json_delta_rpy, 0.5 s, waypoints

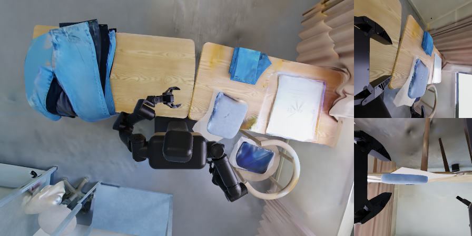R -50 -343 28, 96 -21 -17, 17 -4 99, 94. L 302 -30 135, 6 -80 -59, -100 -7 0, 94. Camera 350 -2 1600, -13 0 -99, 0 -100 0

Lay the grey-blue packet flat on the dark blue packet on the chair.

{"right": {"position": {"x": 56.3, "y": -5.9, "z": -2.4}, "rotation": {"roll": 0.2, "pitch": -0.6, "yaw": 0.3}}, "left": {"position": {"x": 0.0, "y": -0.1, "z": 0.1}}}
